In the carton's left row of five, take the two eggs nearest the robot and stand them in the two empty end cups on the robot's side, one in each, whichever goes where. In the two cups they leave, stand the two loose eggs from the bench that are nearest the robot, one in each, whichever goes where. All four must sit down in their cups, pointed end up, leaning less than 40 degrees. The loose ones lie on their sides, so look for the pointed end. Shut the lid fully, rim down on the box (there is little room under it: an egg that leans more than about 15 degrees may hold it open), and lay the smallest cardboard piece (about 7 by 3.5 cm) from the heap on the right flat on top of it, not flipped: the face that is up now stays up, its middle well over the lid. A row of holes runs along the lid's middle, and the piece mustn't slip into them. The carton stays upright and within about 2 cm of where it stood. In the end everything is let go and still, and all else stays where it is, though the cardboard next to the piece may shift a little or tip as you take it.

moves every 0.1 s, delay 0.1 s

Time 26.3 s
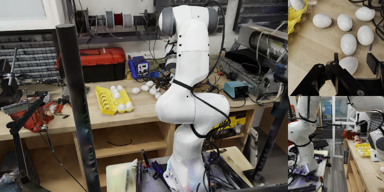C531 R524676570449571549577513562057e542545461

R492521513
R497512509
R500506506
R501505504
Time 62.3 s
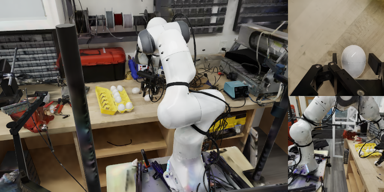C531 R506690558481595475420500560062e521563472

hold
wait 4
R501499499499500500460
R501499499499500500460
R501499499499500500460
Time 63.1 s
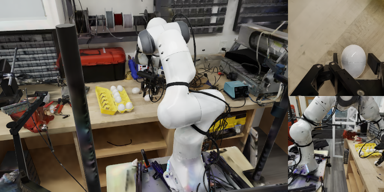C531 R506690558481595475420500560051e521563473

R500499499499500500460
R500500499499500500460
R500500500500500500460
R500500500500500500460
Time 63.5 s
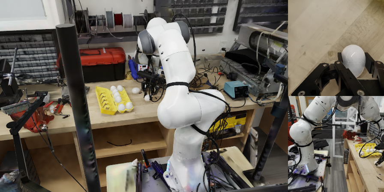C531 R506690557481595474420501560045e521563473

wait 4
R500492500
R500485500
R497473492500505500490
R494462483500511500490
R488470469500520500490
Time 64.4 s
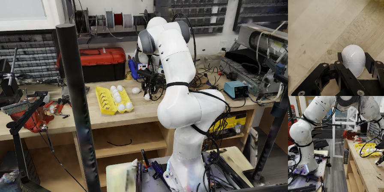C531 R506687559480595475422500562045e521561471

R483482455499526500490
R485502456499522500490
R490518463500516499490
R497522474501510499490
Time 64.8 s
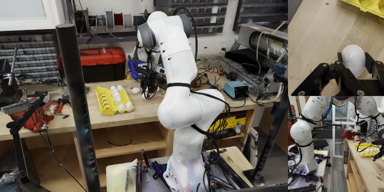C531 R501685550474594477436501577045e521555467

R500520483502506499490
R501511490502504499490
R499505494502503499490
R498502496503502499490
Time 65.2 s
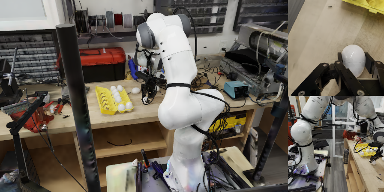C531 R502689547474594478439502579045e520555466

R498502496503502499490
R498502496
R497502495
R497500494
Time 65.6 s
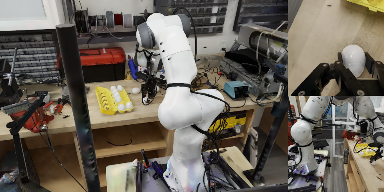C531 R502690547474594479440501580045e520555466

R497498495
R498497496
R499497497
R500497499
